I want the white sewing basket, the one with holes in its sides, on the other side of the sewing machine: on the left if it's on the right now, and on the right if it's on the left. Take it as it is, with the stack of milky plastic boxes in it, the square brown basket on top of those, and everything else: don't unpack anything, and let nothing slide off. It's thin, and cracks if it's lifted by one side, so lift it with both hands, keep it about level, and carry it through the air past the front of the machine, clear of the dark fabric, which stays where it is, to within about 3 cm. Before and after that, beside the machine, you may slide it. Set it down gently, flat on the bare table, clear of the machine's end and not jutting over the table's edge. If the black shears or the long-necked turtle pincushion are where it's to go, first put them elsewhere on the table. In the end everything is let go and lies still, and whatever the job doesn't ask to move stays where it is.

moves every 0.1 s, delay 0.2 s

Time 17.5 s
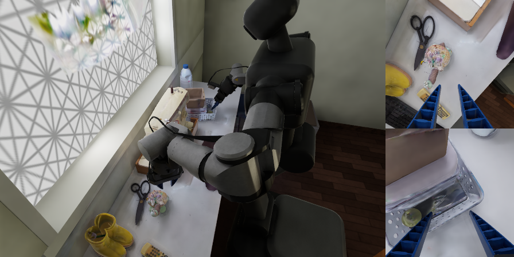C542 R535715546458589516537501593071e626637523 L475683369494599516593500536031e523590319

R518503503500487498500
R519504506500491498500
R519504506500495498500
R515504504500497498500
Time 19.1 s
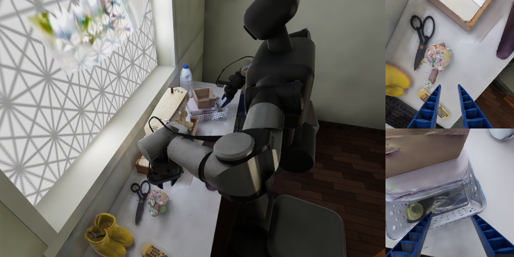C542 R547715552454589502504500600071e633619532 L475683369494599516593500536031e523590319

R509504503500497499500
R508504502
R508503502500498498500
R508503503500497498500
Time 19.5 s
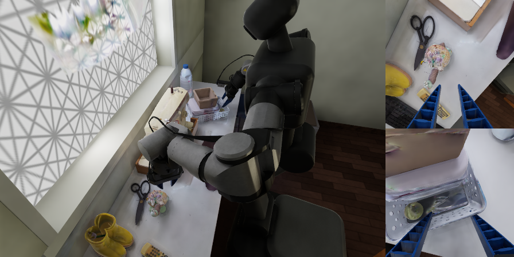C542 R548715553454589501500499600071e633618533 L475683369494599516593500536031e523590319

R508504503500496498500
R507503503500496499500
R507503503500497499500
R508503504500497499500
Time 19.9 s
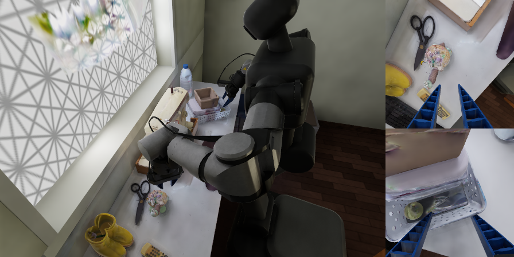C542 R550715554455589498495499600071e632616534 L475683369494599516593500536031e523590319

R507503503500497499500
R506503502
R505503501
R505503501
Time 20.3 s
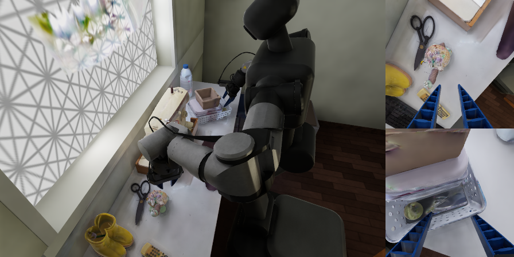C542 R550715555455589497491499600071e632616535 L475683369494599516593500536031e523590319

R505503501
R505503501
R504503500
R504503500
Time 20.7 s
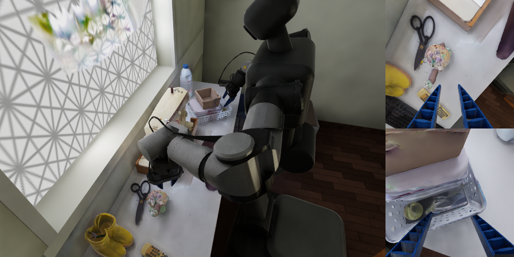C542 R550715555455589497491499600071e632616535 L475683369494599516593500536031e523590319

R504503500
R507503504500494499500
R510502509500489499500
R511503512500488498500
R508502512500487498500
R505502511500487499500
R503501510500488500500
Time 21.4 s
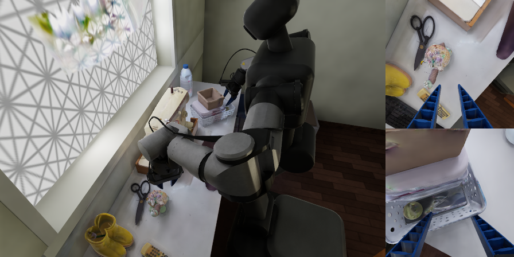C542 R553715558457590488473500596071e629617536 L475683369494599516593500536031e523590319

R501501509500488500500
R500501508500488500500
R498501507500487500500
R498501505500487500500
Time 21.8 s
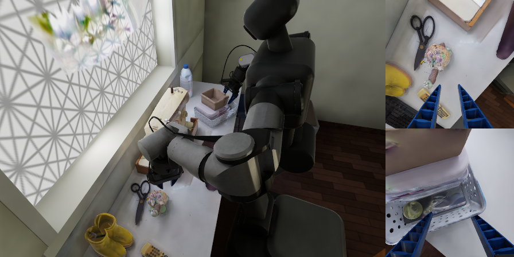C542 R554716561460590481457500590071e625619537 L475683369494599516593500536031e523590319

R496501504500488500500
R495501503500488501500
R495501502500487501500
R494501501500487500500
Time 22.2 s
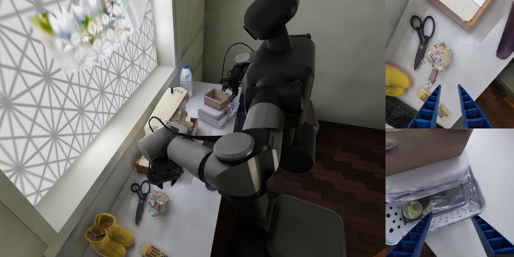C542 R553716563465590473439500579071e617622539 L475683369494599516593500536031e523590319

R493501499500487500500
R493501497500486500500
R491501495500486500500
R490501493500487500500
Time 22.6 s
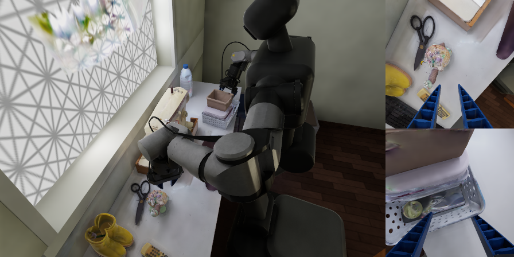C542 R551716563471590467425500566071e610623540 L475683369494599516593500536031e523590319

R494499495500496500500
R498497498499506501500
R503491503499508501500
R505487506500507500500e515485505
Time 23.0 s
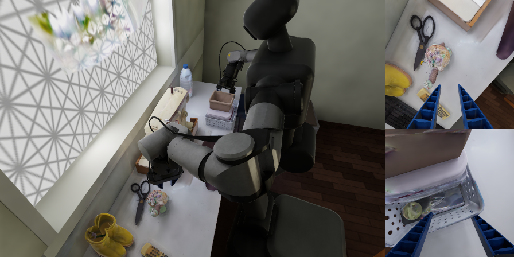C542 R549715562473590465421500561071e607623541 L475683369494599516593500536031e523590319

R505483508501507500500e516482506
R509483508501507499500
R508485506497511497500
R505488505495514494500
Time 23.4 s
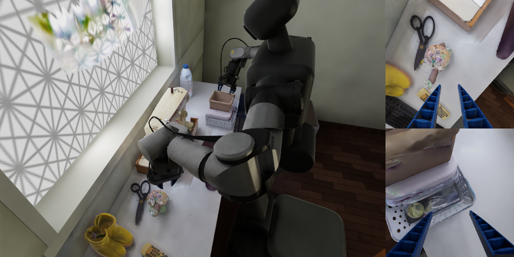C542 R551709564469590468428500569071e611618542 L475683369494599516593500536031e523590319

R504490503494515493460
R503490503494514493460
R505491502494514493469
R504491502495515493487
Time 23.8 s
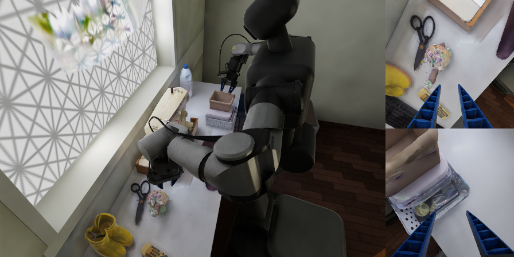C542 R553704566471590467445513582039e613615543 L475683369494599516593500536031e523590319

R505492501495515493500
R505493499494514493500
R506495499494514493500
R505495500494515493500
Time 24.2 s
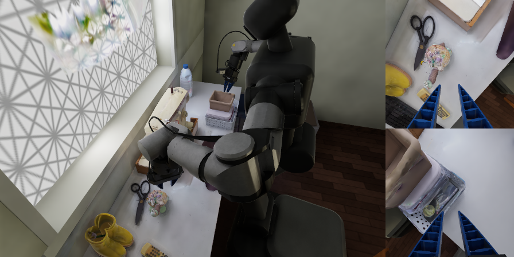C542 R555701566474590466466524591027e613612544 L475683369494599516593500536031e523590319

R505495499494515493500e498490504
R504495499494515493500e497489504
R505496500495514493500
R504497499494514493500
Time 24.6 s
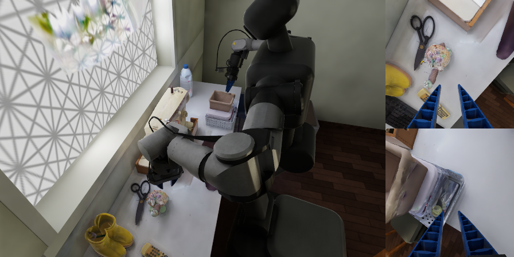C542 R557699565475590464490535593027e612610545 L475683369494599516593500536031e523590319

R504497499494515493500
R502497499494515493500
R502498499494515493500
R501499500494515494500
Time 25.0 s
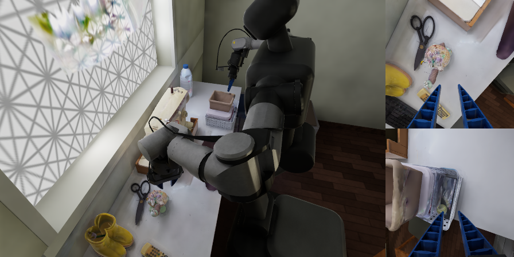C542 R559698565477589461514543589027e611609546 L475683369494599516593500536031e523590319

R500500499497508497500
Re498496501
hold
hold
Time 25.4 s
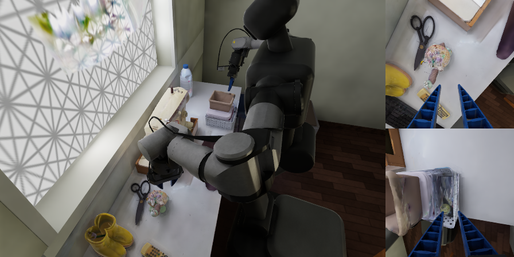C542 R559697565477589460528546584027e610608546 L475683369494599516593500536031e523590319

hold
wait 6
L503505504502499500500e502505499
L512517516505495498500e504518498
L525532535510491495500e505537499
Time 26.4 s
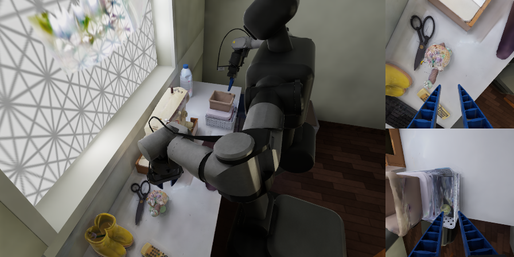C542 R559697565477589460528546585027e610608546 L475683369494599516593500537031e523592319

L536540559514490493500e505552504
L546539581517490491500e504561511
L554530599520493490500e502564519
L558516606521496490500e500560526
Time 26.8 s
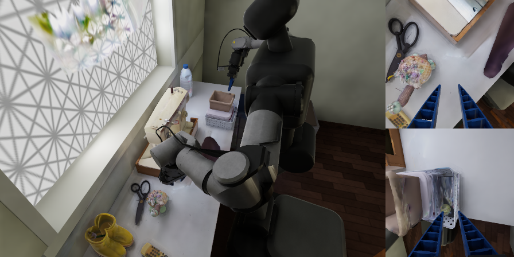C542 R559698565477589460528546585027e610608546 L488698391499595532585484550031e525609321

L557503600519498491500e499552529
L549494581516500492500e498539527
L532492551510501495500e498524519
L513496521504501498500e499510509
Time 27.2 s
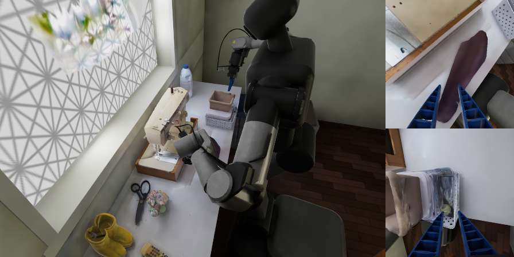C542 R559698565477589460528546585027e610608546 L508702425507584554580463548031e525628329

L503499505
hold
hold
hold
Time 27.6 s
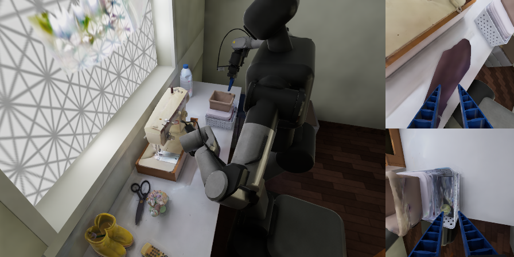C542 R559698565477589460528546585027e610608546 L513700434510580559579458545031e525633333

L501501505501499499500e500504503
L503504517502494496500e502512510
L506507533504489491500e505523519
L512509548507486487500e508531528
L518509559508484485500e511534536
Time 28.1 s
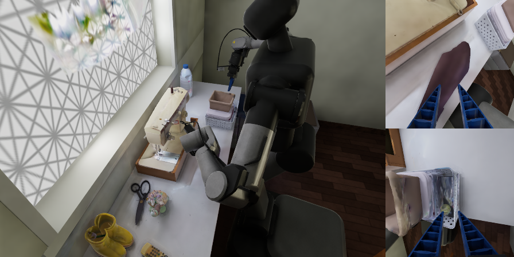C542 R559698565477589460528546585027e610608546 L514702441510578562572451550031e526638338

L525507567508484482500e513535543
L532501573508485481500e514533549
L536496573508487481500e515528551
L538491569507490483500e515522549
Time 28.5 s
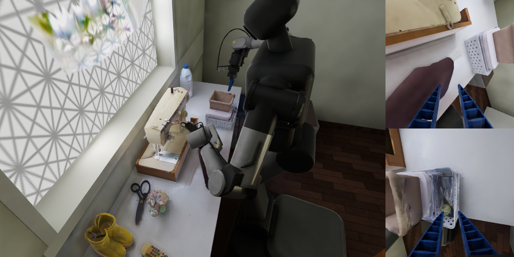C542 R559698565477589460528546585027e610608546 L523705467511568573543431558031e531651353

L536489559506492485500e513516544
L530488546505495489500e510510534
L519493527502498493500e506505521
L507497512e502502510
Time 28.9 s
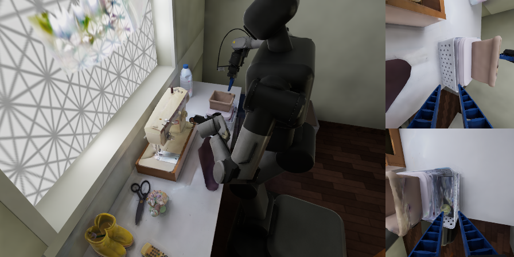C542 R559698565477589460528546585027e610608546 L535702489515559579521420556031e535658368

L501500503
hold
hold
hold
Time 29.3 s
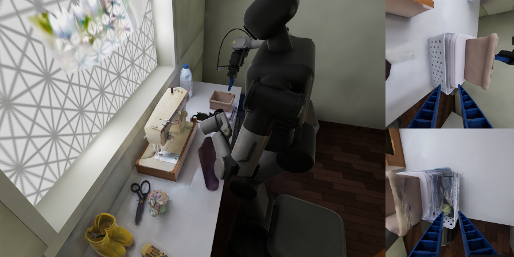C542 R559698565477589460528546585027e610608546 L538700494517557580517418555031e537659373

R503505500499501501500 L499504501499501501500
R506510500499501503500 L499508502497501501500
R507512499499502502500 L499508502497501500500e509503509
R506513498498502502500 L500508504497502500500e510503512
R504513498498502504500 L499510504496501499500
R503512497498502503500 L499508504496501500500
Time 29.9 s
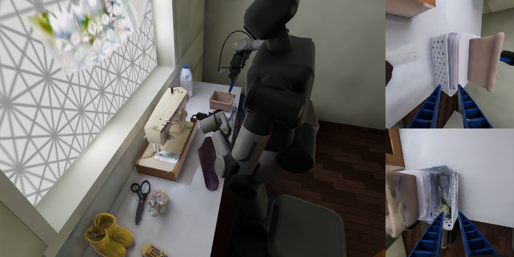C542 R561701565473587459527548584027e610610545 L538704495518561577519421558031e537659376

R502511497499502502500 L499507506
R500511496 L500507507
R500511496 L501508507499501500500
R501507497 L501504504
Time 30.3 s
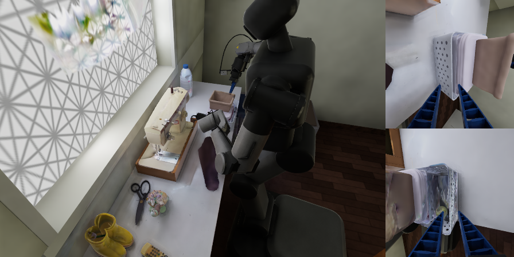C542 R561706564469585458527550582027e610614544 L538707497519563575519423560031e537660380

R500506497 L501503505
R499507497 L502505505
R498508496e497500501 L502505506
R498507497e497499501 L502504505
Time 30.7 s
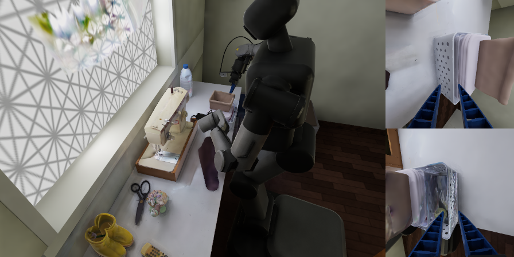C542 R561708563469585458527550582027e610615544 L538709499520564574520423561031e537660383

R500506498 L502503505
R499505498 L502503505
R499505497 L501503504
R499505498 L501503504
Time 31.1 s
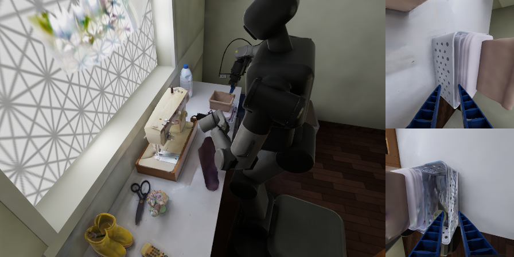C542 R560711562469585458527550582027e609616544 L539711501520564574520423561031e537659385

R500505498 L501503503
R499504498 L501502503
R500503498 L501502503
R500504498 L501501503
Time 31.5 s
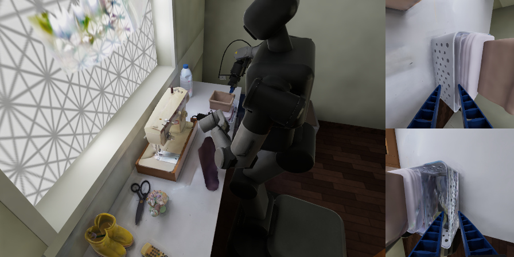C542 R559712561469585458527550582027e609617544 L539712502520564574520423561031e538659386

R500504498 L502502503
R500505498 L502502503
R499504499 L501502503
R500504498 L501502503
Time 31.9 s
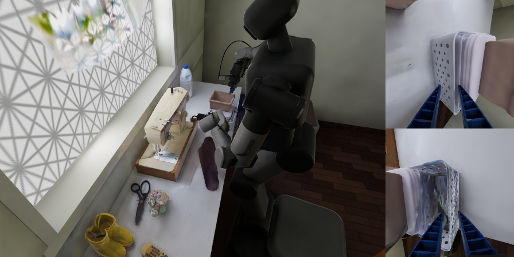C542 R559713560469585458527550582027e608617543 L540713503520564574520423561031e538659387

R500504498 L501501504
R500504498 L502501504e495498502
R500505497 L502501504e494498502
R500503499 L501501502
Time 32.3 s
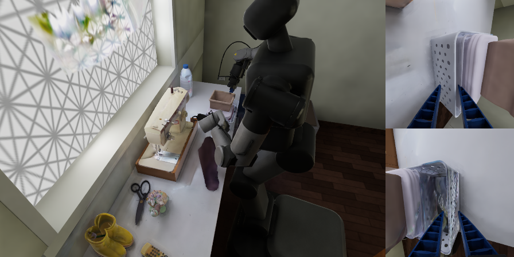C542 R558714560469585458527550582027e608618543 L540714504520564574520423561031e537659388

R500502499500500500474 L500501500500500500469
R501501500500500500474 L500501500500500500469
R501501499500500500486 L500501499500500500482
R501501499499500500489 L500501499500500500485
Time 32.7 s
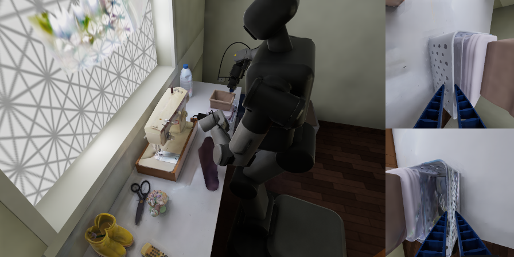C542 R558715560469585459527550583012e608619543 L540714505520564574520423561015e536659389

R501501499499500500489 L500501499500500500485
R501501499500501500489 L500501499500500501485
hold
hold
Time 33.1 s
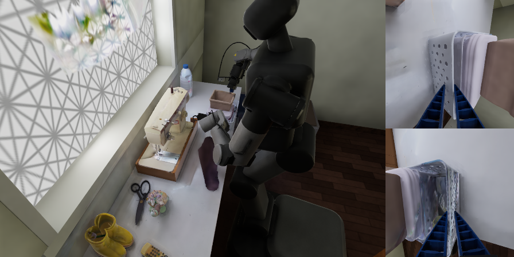C542 R558715560468585459527550582012e607619543 L540714505519564575520423561015e536659389

hold
hold
R500500497 L501500501
R499500496 L501500503
R500498496 L501498503
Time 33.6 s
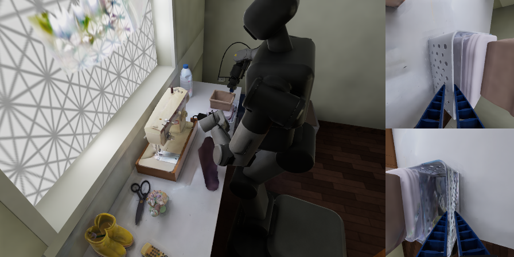C542 R558715560468585459527550583012e608618543 L540714505519564575520423560015e536659389

R500496496 L501496503
R499493495 L501493502
R498490496 L501489502
R497487497 L500485503
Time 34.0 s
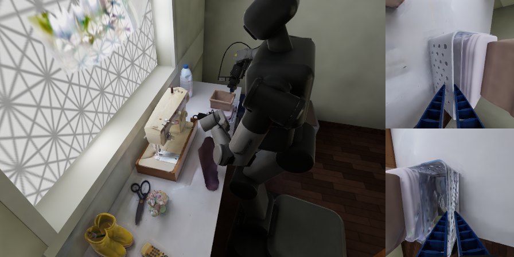C542 R559715560469586460528549583012e610617543 L540714505519565574521424561015e536659389

R497485499 L500482505
R497484498 L500481504
R497484496 L500481502
R496485493 L499482499
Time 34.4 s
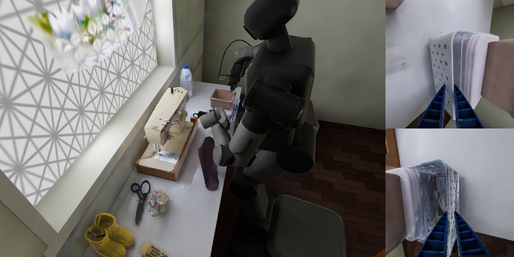C542 R559710559469586459528549583012e612613544 L540709504519565573521424562015e536659388

R496486491 L499483497
R496488488 L499486494e509503493
R497491486 L499488492e511503492
R497494485498500501490 L499491491501499499490
